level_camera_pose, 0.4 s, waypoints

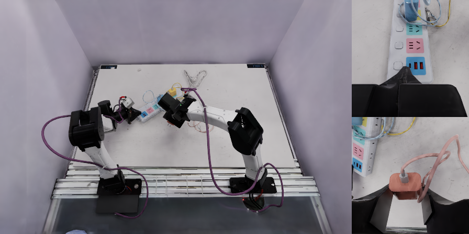R -37 851 491, -8 86 51, 83 35 -44, 43. L -222 898 569, 76 27 59, 61 -1 -79, 0. Camera 946, -2 86 51, 100 2 0
R491713373492586551583535456043 L444725392576527559561499421000

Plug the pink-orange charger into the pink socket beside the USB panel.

R476705382470559575595528516000 L443730391574533559564494423000
